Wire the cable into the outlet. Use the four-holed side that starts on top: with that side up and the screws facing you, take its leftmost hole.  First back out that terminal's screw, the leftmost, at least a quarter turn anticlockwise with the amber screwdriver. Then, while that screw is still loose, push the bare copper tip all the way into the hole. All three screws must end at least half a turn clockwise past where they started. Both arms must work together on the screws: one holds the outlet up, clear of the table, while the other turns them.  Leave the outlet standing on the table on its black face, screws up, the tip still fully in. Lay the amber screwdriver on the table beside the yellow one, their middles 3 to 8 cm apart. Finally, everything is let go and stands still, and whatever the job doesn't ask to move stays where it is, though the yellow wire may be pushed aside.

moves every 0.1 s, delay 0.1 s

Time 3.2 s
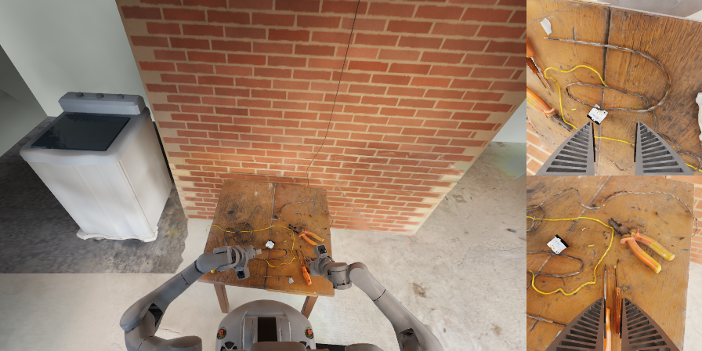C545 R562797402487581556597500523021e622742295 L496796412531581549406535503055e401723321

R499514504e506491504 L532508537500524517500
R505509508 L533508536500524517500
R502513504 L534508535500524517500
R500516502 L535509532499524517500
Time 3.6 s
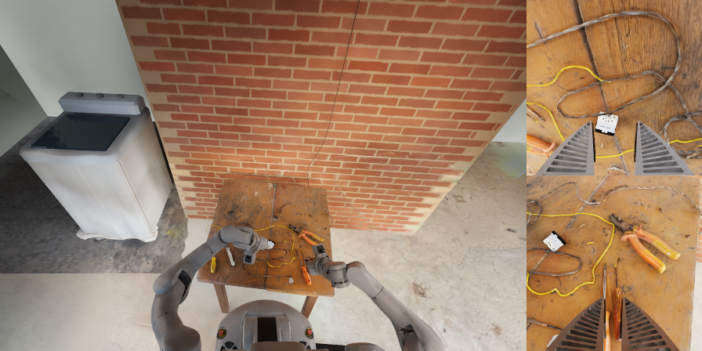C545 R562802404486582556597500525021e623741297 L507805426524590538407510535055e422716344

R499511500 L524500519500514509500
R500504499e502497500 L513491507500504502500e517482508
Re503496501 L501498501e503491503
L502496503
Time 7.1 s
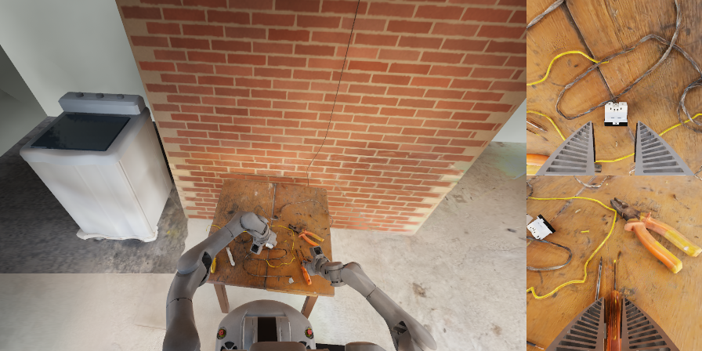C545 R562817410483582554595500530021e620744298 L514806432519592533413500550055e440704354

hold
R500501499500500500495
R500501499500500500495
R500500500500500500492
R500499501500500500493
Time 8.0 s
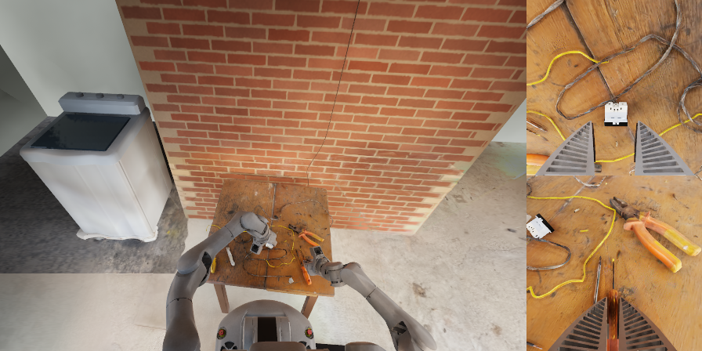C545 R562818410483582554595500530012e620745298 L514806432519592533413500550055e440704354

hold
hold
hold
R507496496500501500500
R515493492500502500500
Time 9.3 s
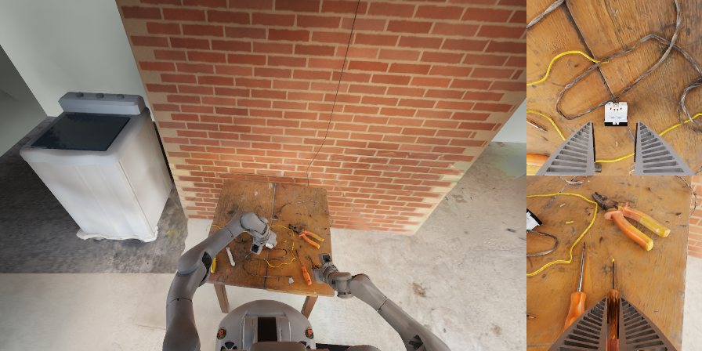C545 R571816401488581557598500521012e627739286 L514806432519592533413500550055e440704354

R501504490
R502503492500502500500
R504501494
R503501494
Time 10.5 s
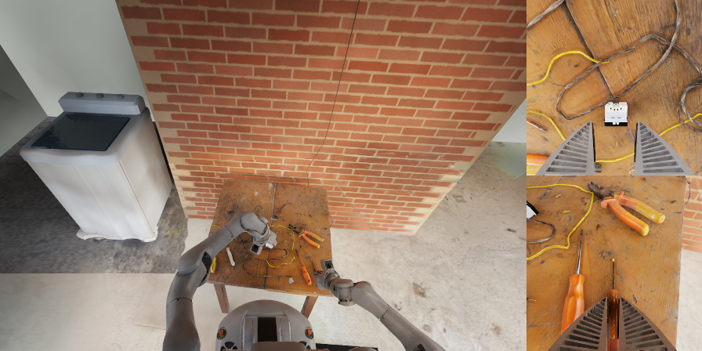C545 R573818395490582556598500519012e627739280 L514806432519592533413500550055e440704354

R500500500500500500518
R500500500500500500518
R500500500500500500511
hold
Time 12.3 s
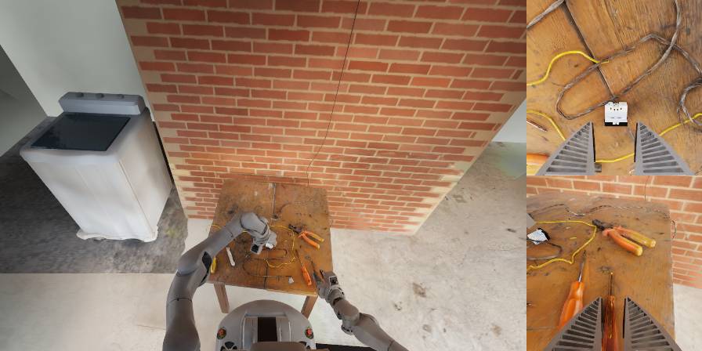C545 R574815394485557581598498519029e625737256 L514806432519592533413500550055e440704354

R500504490516501505500
R501501493517501504500
R501499494518501504500
R501498496518500505500
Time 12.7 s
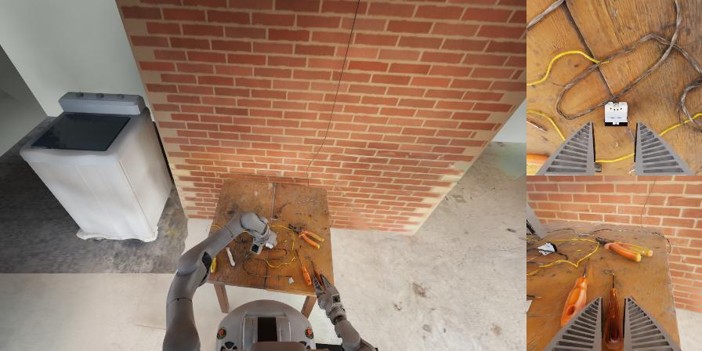C545 R574817390483536592598499519029e616743244 L514806432519592533413500550055e440704354

R501496498518500504500
R501496498519501504500
R500495498519501504500
R500495501511500502500
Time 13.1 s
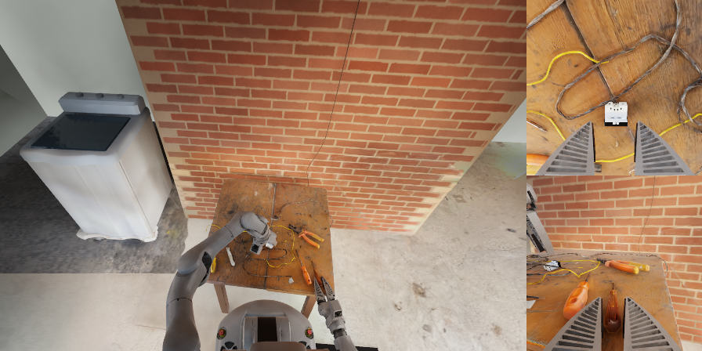C545 R575817388482511598598500518029e602753243 L514806432519592533413500550055e440704354

R498495503504500501500
R497497502e495502501
R497498500
R498499500
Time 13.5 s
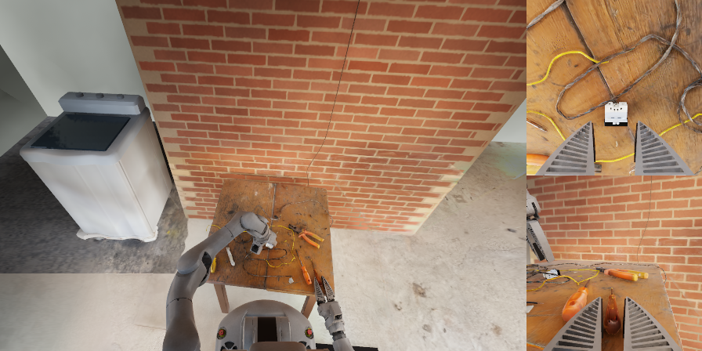C545 R575816389482504598598500518029e596758245 L514806432519592533413500550055e440704354

R497500499
R498500500
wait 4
L501506503
R499501500 L502511506
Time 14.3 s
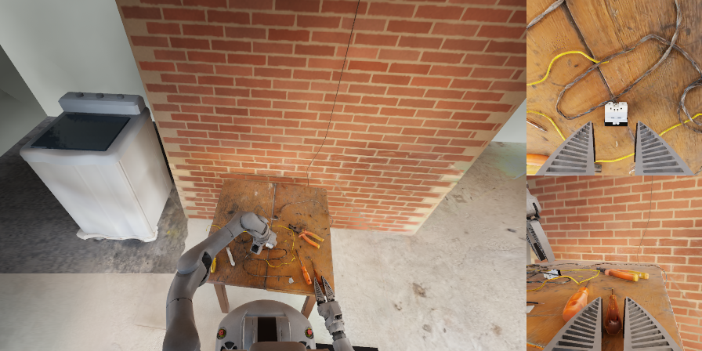C545 R575816388482504598598500518029e596758245 L514806432519592533413500550055e440704354

R499502500500499500500 L503513507
R499502501 L503513507
R501501501 L502507504
R502501501 L502506504
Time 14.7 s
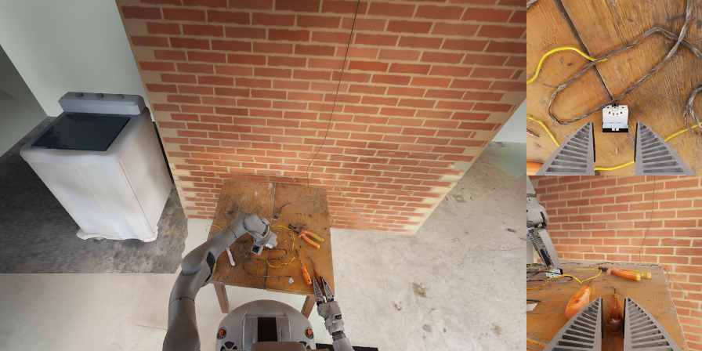C545 R574817388481504598598499519029e595758246 L515812434519592533413500550055e444704355

R502502501500499501500 L502508505e507494502
R501502501 L502508504e507493502
R503500501 L502500505
R503500501 L502501503
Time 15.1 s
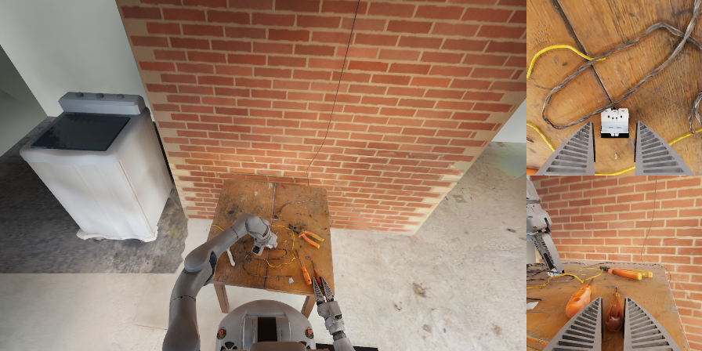C545 R574817389479504598598500521029e595759247 L515815436519593533413500550055e447703355

R502500501 L502504502
R503500501 L501504503
L501504503
L501505503
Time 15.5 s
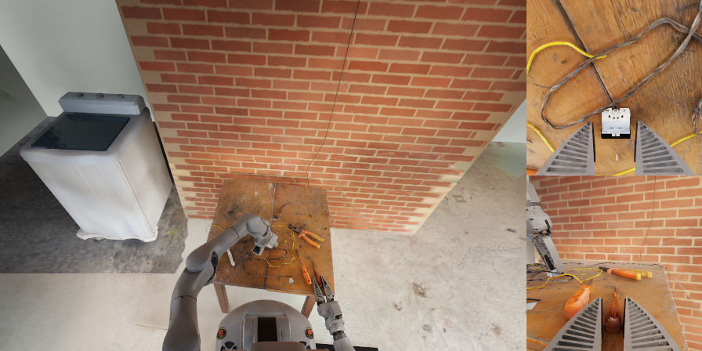C545 R574817389479504598598500521029e595759247 L516816436519592533413500550055e448703355

L501504502
L501502501
L500501501
hold
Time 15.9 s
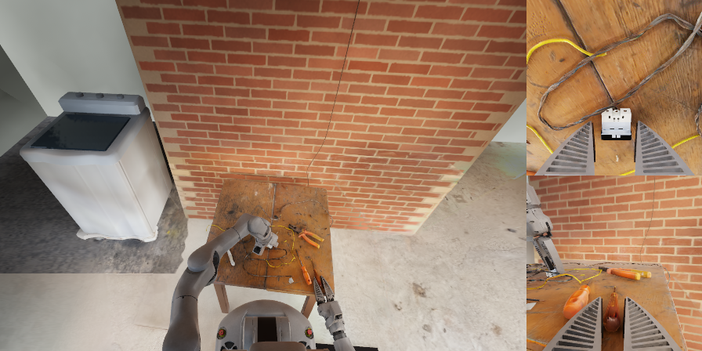C545 R574817389480504598598500520029e595759247 L516817437519592533413500550055e450703356

hold
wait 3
R500500500500500500492 L500500500500500500492
R500500500500500500492 L500500500500500500492
R500500500500500500485 L500500500500500500484
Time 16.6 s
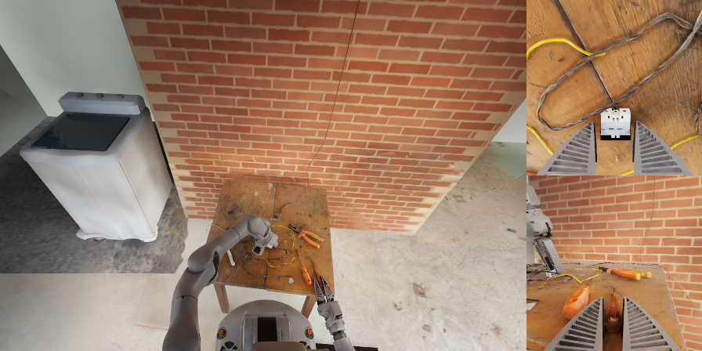C545 R574817389480504598598500520024e595759247 L516817437519592533413500550049e450703356

R500500500500500500486 L500500500500500500484
R500500500500500500486 L500500500500500500484
R500500500500500500492 L500500500500500500484
R500500500500500500492 L500500500500500500492
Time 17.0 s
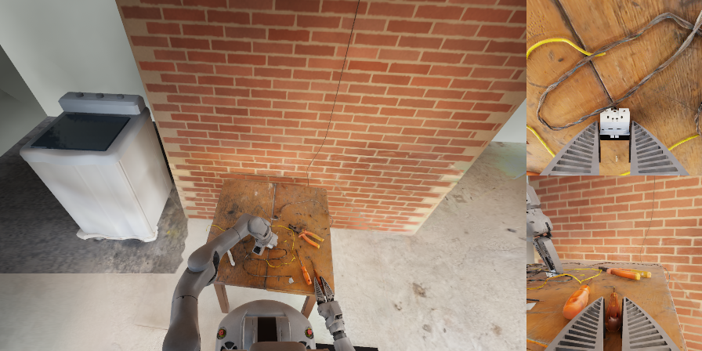C545 R574817389480504598598500520023e595759247 L516817437519592533413500550040e450703356

R500500500500500500492 L500500500500500500492
L500500500500500500492
hold
hold
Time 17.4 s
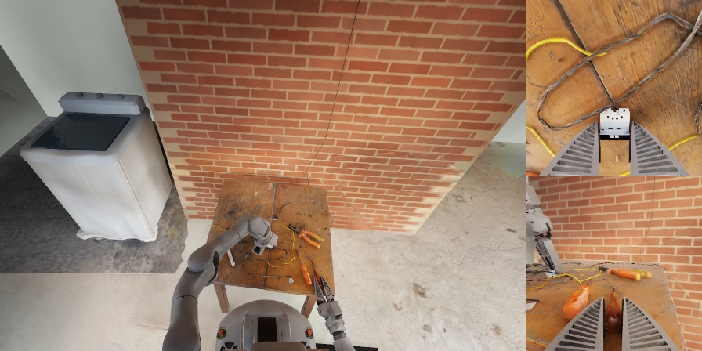C545 R574817389480504598598500520023e596758246 L516817437519592533413500550040e449703356

hold
R499488500 L500483499
R499477500 L500466499500499498490
R498475497 L500465494496495491490
R493477494498500500490 L499474488493492485490
R486480491497499502490 L497485484492490483490
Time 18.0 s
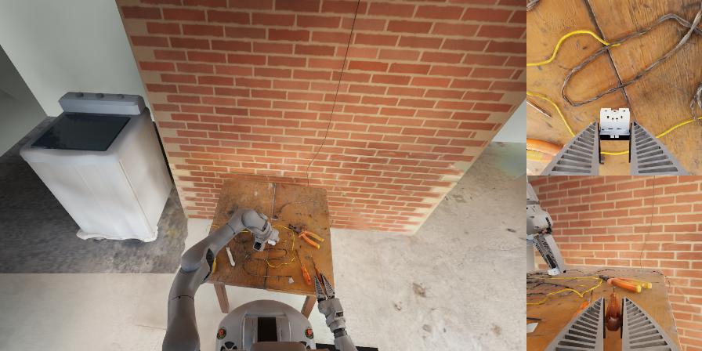C545 R573808389480503598598501520023e600754243 L519805435527591531412511546040e442702355

R481483489496499503490 L497492484492489482490
R481486489495500503490 L498496485492489482490
R479488489495500503490 L498498484492489482490
R479489489496500504490e500490486 L500497483491489481490
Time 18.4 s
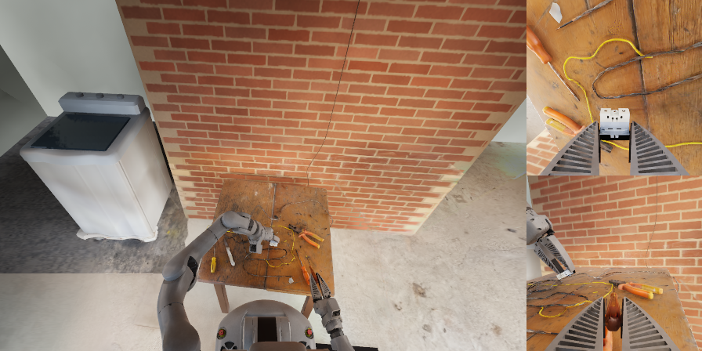C545 R565800385479507597598506521023e605748237 L520799430547584528413539530040e427708349

R479488490496499504490e499491486 L501498483491489481490
R480488490496500504490 L501498483491489481490
R479488490495500504490 L501498482491489481490
R478488490495500504490 L501498482491489482490
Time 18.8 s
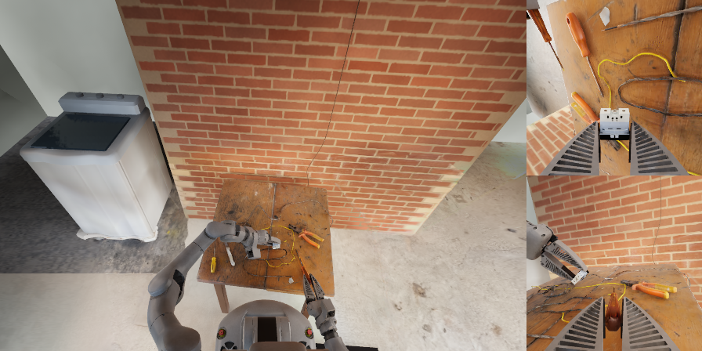C545 R556795382477511597597513521023e605744232 L522795424565571527425565511040e415717339

R478489489496499503490 L501499482491489482490
R478489488496499504490 L501498482491489481490
R477489489495500504490 L501498482491490481490
R477489489495500504490 L502499482491490481490
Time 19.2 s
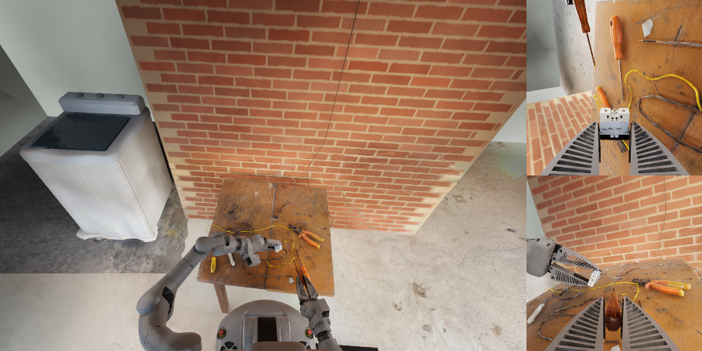C545 R546789378475515596596520521023e606741229 L524792418578554532446584492040e407725328

R477488489496499504490 L503498482491489481490
R478488490496500504490 L503498481491489481490
R478488490495500504490e492497490 L502498481491490481490
R488493494497500502490 L501502487494494490490
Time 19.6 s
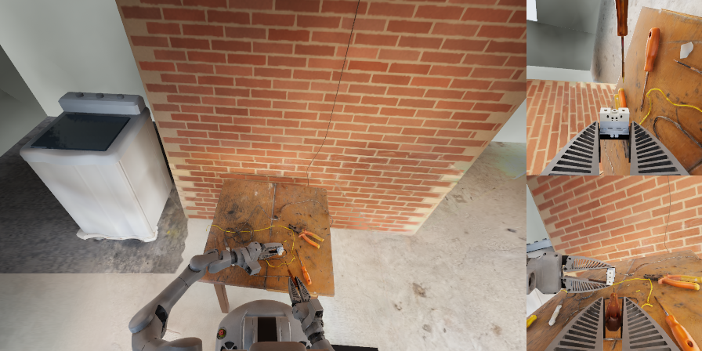C545 R537784374474519595594527521023e605740226 L525788413586534539474594476040e403732317

R497499497 L500505493497498498490
hold
hold
hold
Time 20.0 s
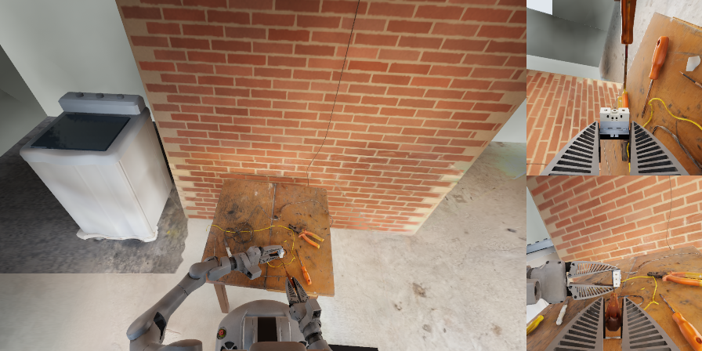C545 R535783373473520594594529520023e604739225 L526789410586530541480594472040e402735313

hold
hold
hold
L500499497
L501498494501499499490
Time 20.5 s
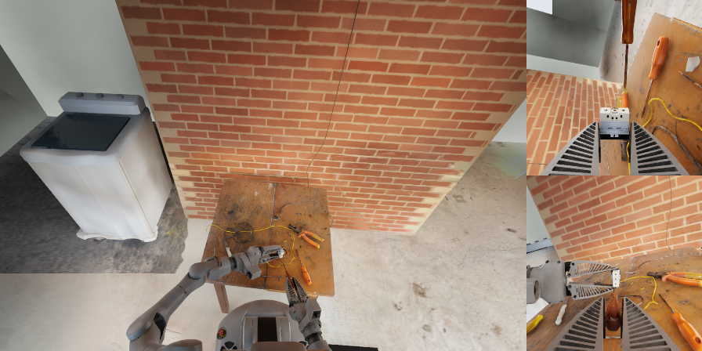C545 R535783373474520594594529520023e603739225 L526789410586531541480594472040e402735313

L501499493
L500500495
L500499496
L501498496
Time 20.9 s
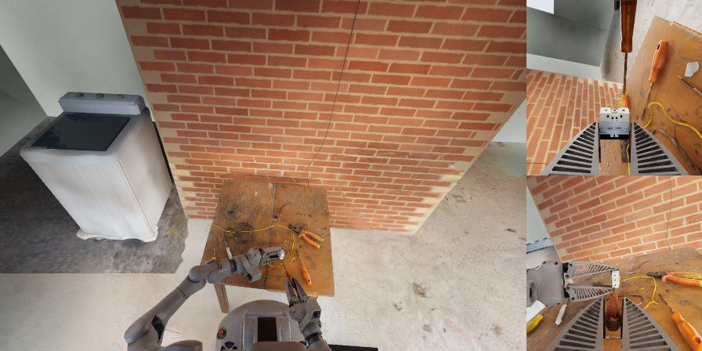C545 R535783373474521594594528520023e603739225 L526789408586530542481594472040e401735311

L501498495
L501498495
L500499496501499500490
hold
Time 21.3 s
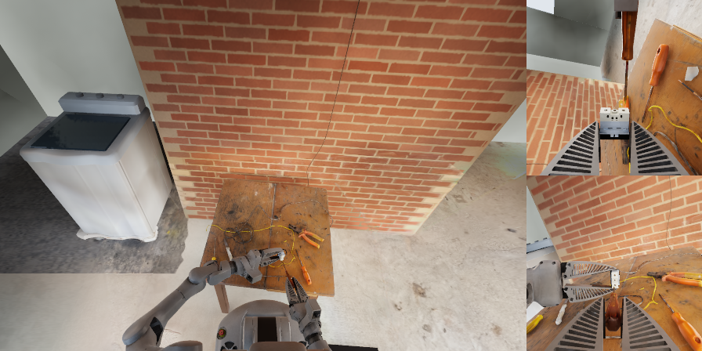C545 R535783373474521594594528520023e603739224 L526788406586530542481594473040e400735310

hold
hold
hold
hold
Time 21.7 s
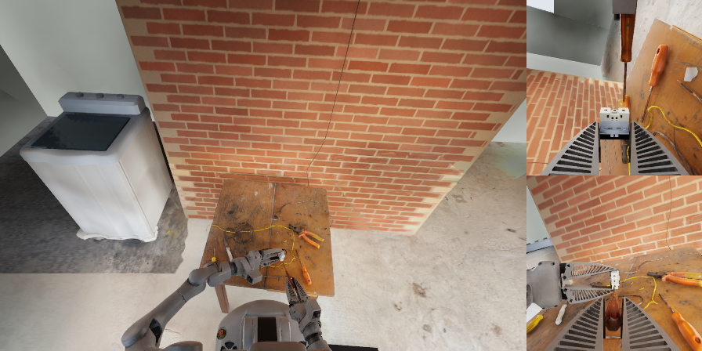C545 R535783373474521594594528520023e603739224 L526788405585529543481594473040e400735309

hold
R500501500499500502490e495500496
R498503499496501508490e481500487
R499505497493502515490e464498477
R501503495491504519490e452495471
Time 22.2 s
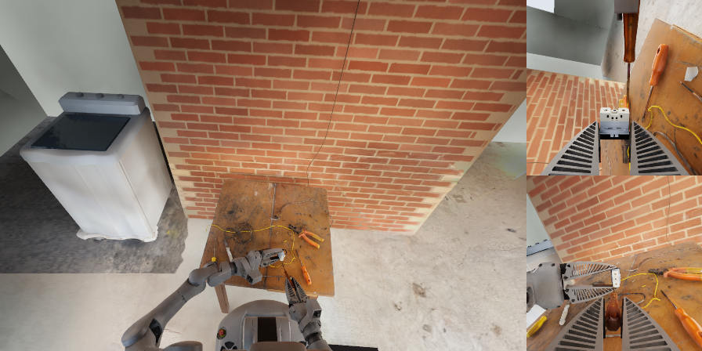C545 R534783372472522594591536519023e598739221 L526788405585529543481594473040e400735309

R505500493492505520490e448491472
R507496494495505518490e453489478
R508497496497504513490e467492486
R505498498498502506490e485496494
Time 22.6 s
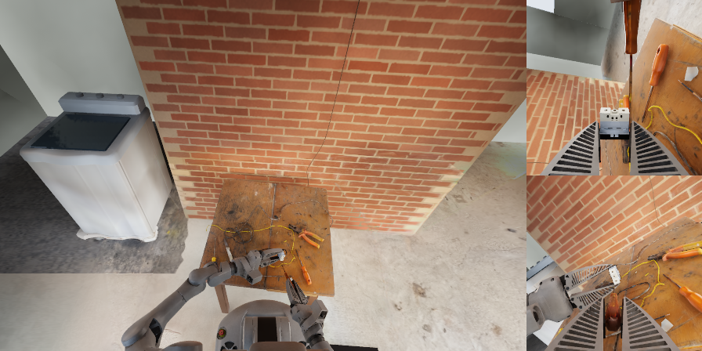C545 R535783370471523593580559510023e581736212 L526788406585529543481594473040e400735309

R502499500
R501500500
R502500501
R502500501
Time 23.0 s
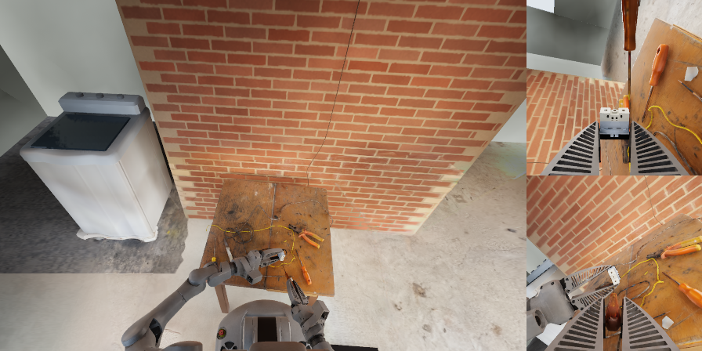C545 R535782370471524593579561509023e578735210 L526788406585529543481594473040e400735309

R502500501
hold
hold
R500500500500500501490e500500500
R500501500499501505490e499500500
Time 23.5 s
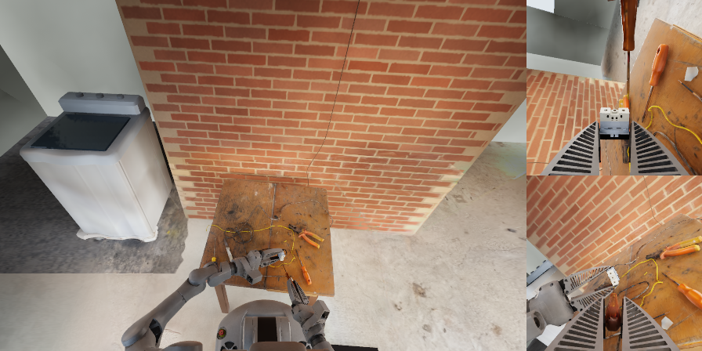C545 R536782370472524593578562508023e578735210 L526788405585529543481594473040e400735309

R500502500497503510490e497501500
R501502501496504515490e496501500
R500501502494505519490e495502501
R500501503494506522490e494503501
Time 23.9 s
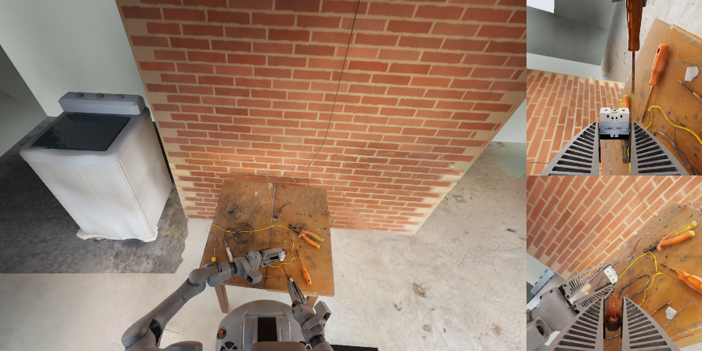C545 R535784370471524593566575501023e577736210 L526788405585529543481594473040e400735309

R499501503494507524490e493503501
R499501503493507526490e492503501
R499499503493507527490e492503501
R500499504494507526490e493503501
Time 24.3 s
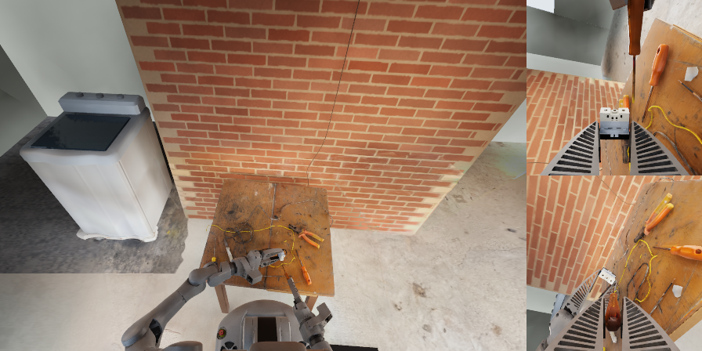C545 R535784371472524593534593487023e574736211 L526788405585529543481594473040e400735309

R501499504494507524490e493503502
R500499504495506523490e493502501
R499499503496506521490e494502501
R500498503496505517490e495501501
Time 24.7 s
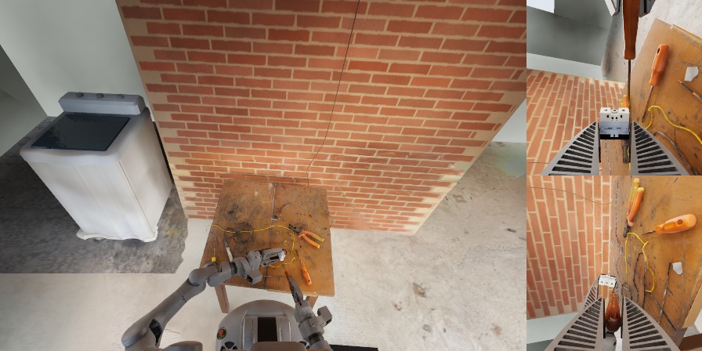C545 R535784372473522594498597476023e571737211 L526788405585529543481594473040e400735309

R501498502497504512490e496501501
R501499502499502507490e498501501
R500499501500501503490e499501501
hold
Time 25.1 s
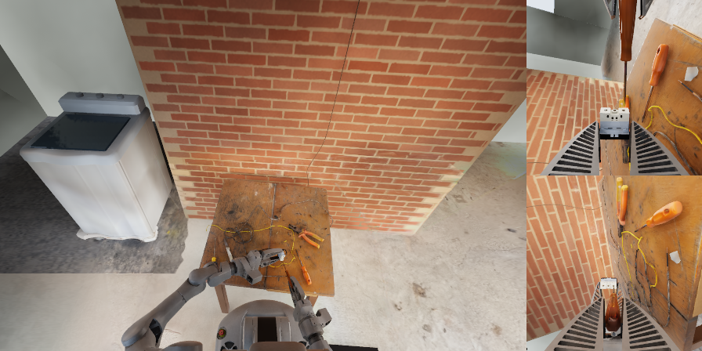C545 R536784373474521594482595474023e570738211 L526788405585529543481594473040e400735309

hold
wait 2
L500500498
L500499496
L500499497
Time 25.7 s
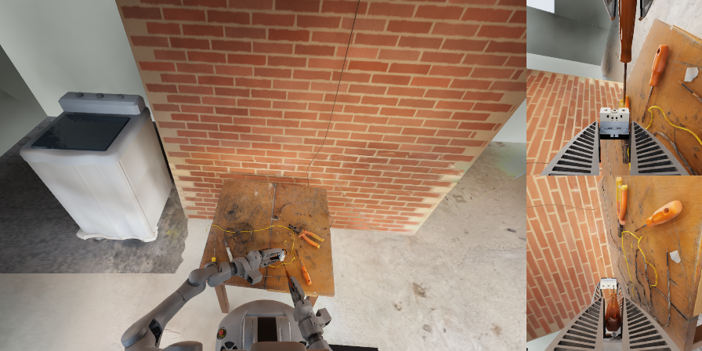C545 R536784373474521594482595474023e570738211 L526788405585529543481594473040e400735309

L500500498
hold
L500500499
L500500499
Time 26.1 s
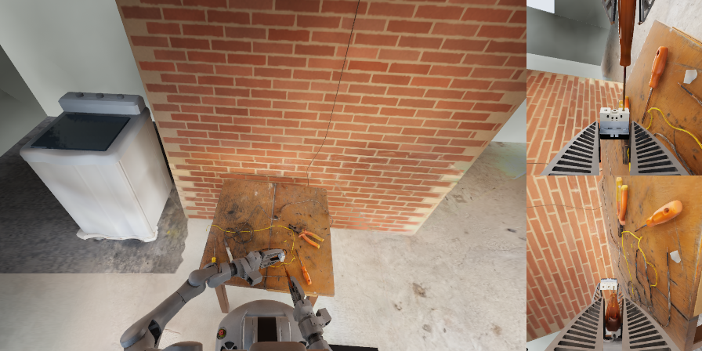C545 R536784373474521594482595474023e570738211 L526788404585529543481594473040e400734308

hold
L500500499
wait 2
L500500499
hold
L500500499
hold
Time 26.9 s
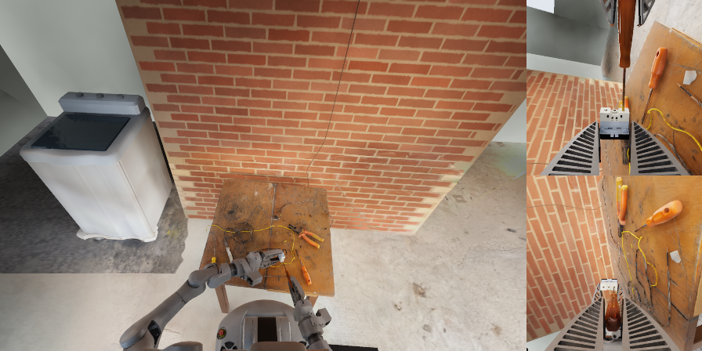C545 R536784373474521594482595474023e570738211 L526788404585529543481594473040e399734308

hold
hold
hold
hold
L500500499
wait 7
R500500500500500499490e500500500
R500500500501499496490e500500500
R500500500502498492490e500500500
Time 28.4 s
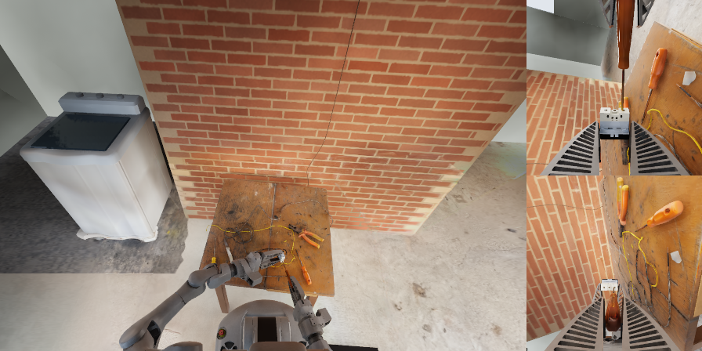C545 R536784373474521594483595474023e570738211 L526788403585529543481594473040e399734308

R500500500503497488490e500500500
R500500500504496485490e500500500
R500500500505496482490e500500500
R500501500505496480490e501500500
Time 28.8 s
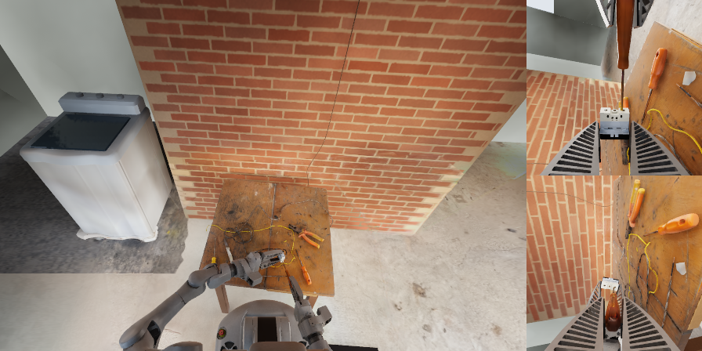C545 R536783373474521594503598479023e570738211 L526788403585529543481594473040e399734308

R500501500505495479490e501500500
R500501500506495477490e500500500
R500501500506495477490e500500500
R500500499506495478490e500500500
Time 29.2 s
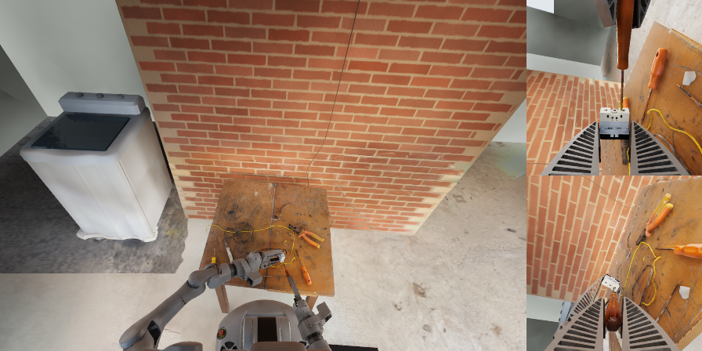C545 R536783373474520594536593490023e570738211 L526788403585529543481594473040e399734308

R500500499506495478490e500500500
R500501499505496479490e500500500
R500502499504496481490e500500500
R500502499504497484490e500500500
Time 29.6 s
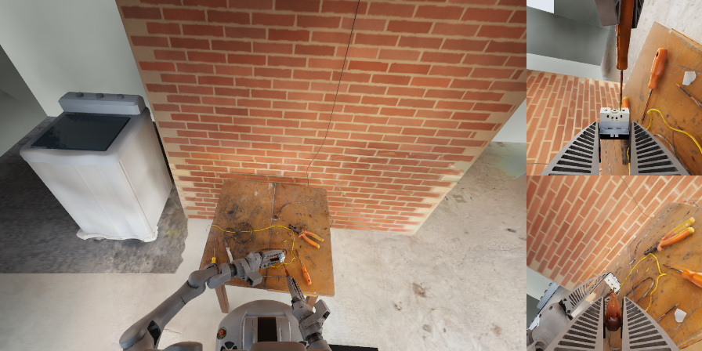C545 R535782373474520594563577501023e570738211 L526788403585529543481594473040e399734308

R500502499503497487490e500500500
R500502499502498490490e500500500
R500502499501499494490e501500500
R501502499e501500500
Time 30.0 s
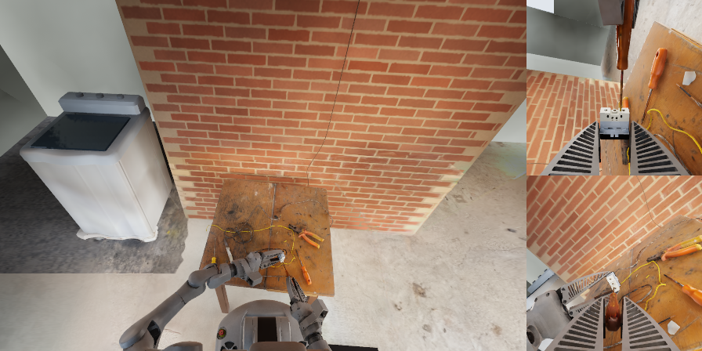C545 R535782373474520594576565507023e570738211 L526788403585529543481594473040e399734308

hold
R501502500
R501502500
R501502499
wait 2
L500500502
L500500504
L499501504
L500500502
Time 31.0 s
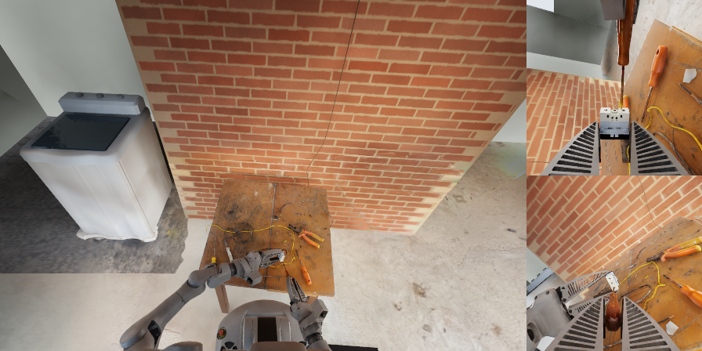C545 R535783373474520594576564507023e570738211 L526788405585529544481594473040e399734308

L501501501495500499490
L501502500490498498490
L501504500489498498490
L500504502489497498490
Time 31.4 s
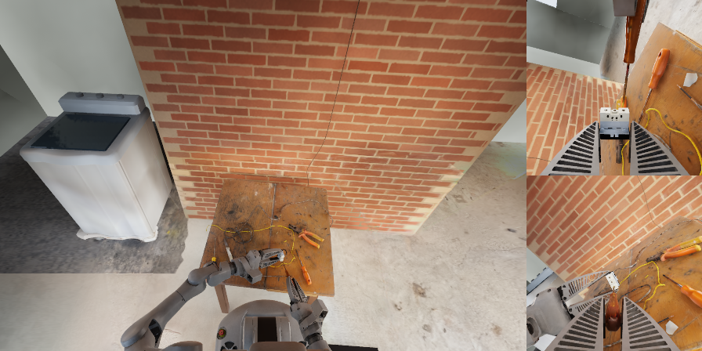C545 R535783373474520594576564507023e570738211 L526789405585531542484592464040e400735309

L499504503489497498490
L500503503489497498490
L499503503489497498490
L499503503489497498490
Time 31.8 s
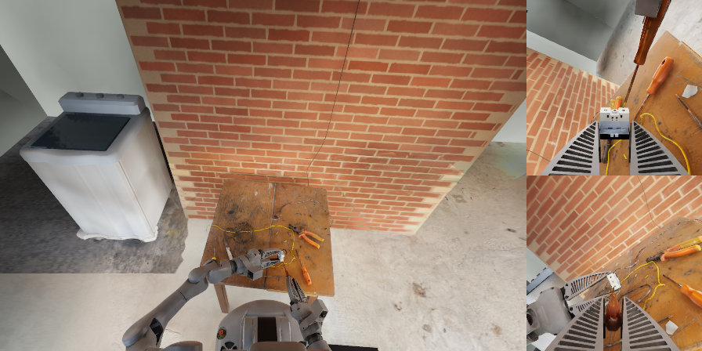C545 R535783373474520594576564507023e570738211 L526790405585535540490585448040e401735309

L499504503489497498490
L499504503489497498490
L499502502494499499490
hold
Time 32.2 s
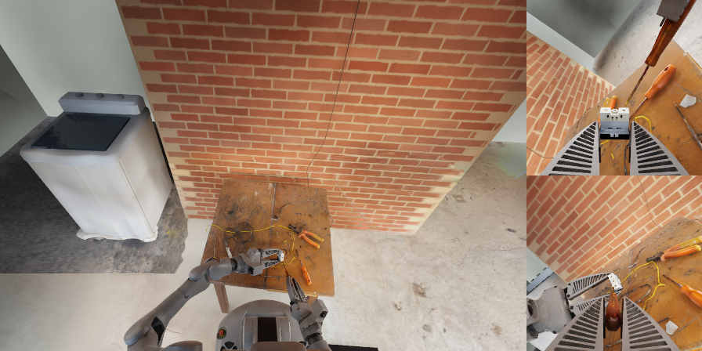C545 R535783373474520594576564507023e570738211 L525791406584538538495577436040e401735310

hold
hold
hold
hold
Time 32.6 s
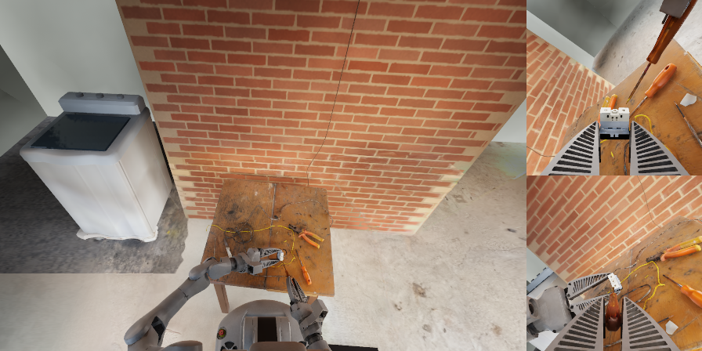C545 R535783373474520594576564507023e570738211 L525792406584538538495576436040e401735310

hold
hold
L501499500504501501490
L501498499509502502490
L502497499511503502490
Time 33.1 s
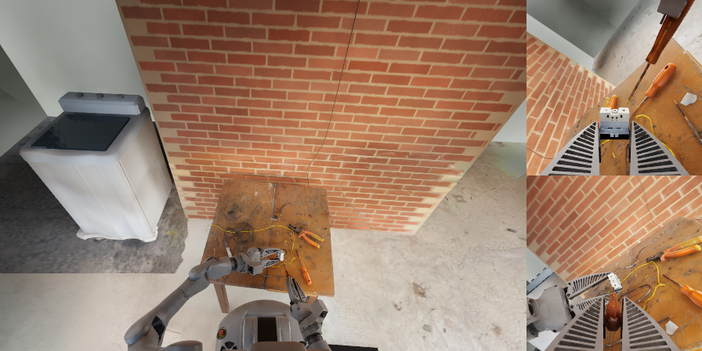C545 R535783373474520594576564507023e570738211 L525791407584537539493579439040e401735311

L502498497511503503490
L501498498511503503490
L501498497511503502490
L501499497511503502490
